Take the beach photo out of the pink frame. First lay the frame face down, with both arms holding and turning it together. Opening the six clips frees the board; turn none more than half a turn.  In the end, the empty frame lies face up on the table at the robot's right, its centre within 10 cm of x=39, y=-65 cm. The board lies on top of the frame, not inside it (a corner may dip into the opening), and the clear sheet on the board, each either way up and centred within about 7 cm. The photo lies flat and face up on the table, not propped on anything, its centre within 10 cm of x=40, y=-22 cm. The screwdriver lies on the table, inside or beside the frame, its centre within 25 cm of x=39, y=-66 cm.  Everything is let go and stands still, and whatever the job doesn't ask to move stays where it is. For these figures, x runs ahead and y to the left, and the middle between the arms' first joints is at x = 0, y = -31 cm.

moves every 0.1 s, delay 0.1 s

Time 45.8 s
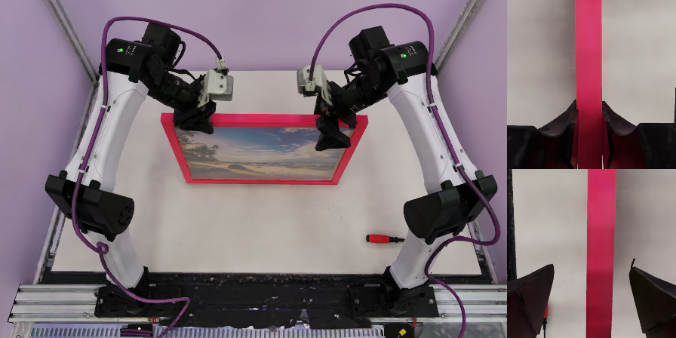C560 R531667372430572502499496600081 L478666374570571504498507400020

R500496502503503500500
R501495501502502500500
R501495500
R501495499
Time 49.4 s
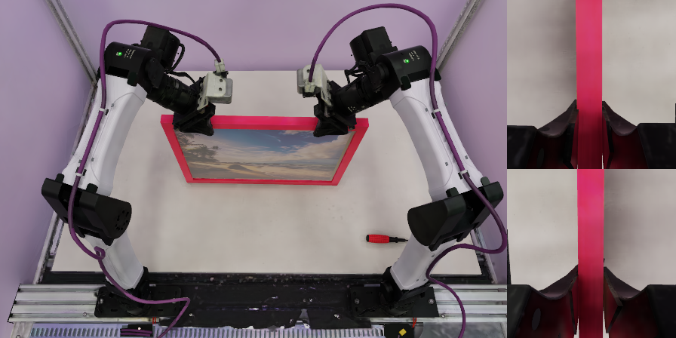C560 R531665370430571508501490600020 L477666371570571505498510401020

R501486480521500500490 L501486480521499500490
R502488485524500500490 L502488486524499499490
R502490491527501501490 L502495493526498500490
R502491495528501501490 L502498499528498500490
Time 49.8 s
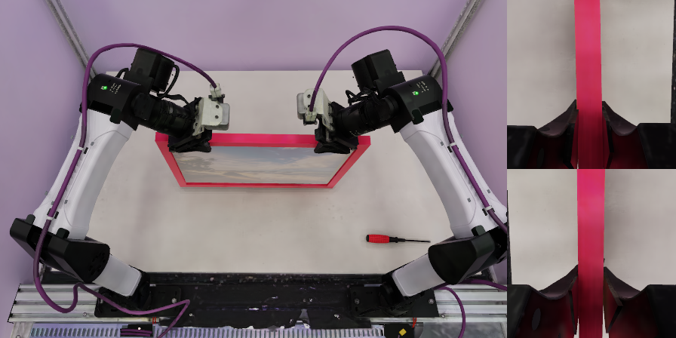C560 R530666359430570515498478598020 L477664358571569514498522403020

R502492499529501501490 L502499504529497501490
R502492502530501501490 L501499507530497501490
R501494506531502501490 L501501511531497501490
R501496508531502501490 L501502514531497501490
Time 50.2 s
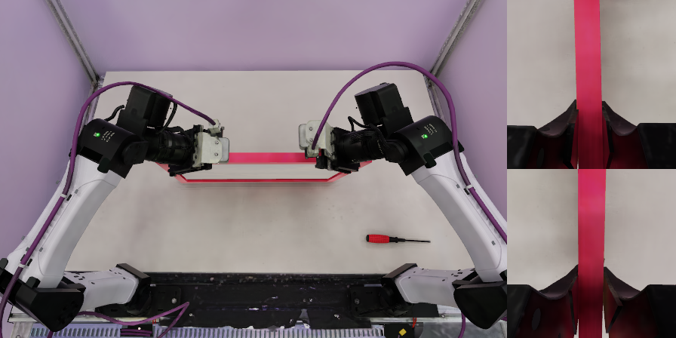C560 R531670353430567525497462592020 L478668351572565525498538408020

R501498511531502502490 L500504517531497501490
R501499513532503502490 L500504519532496501490
R500501515532503502490 L500506521532496501490
R500503516532503501490 L500507522532496501490
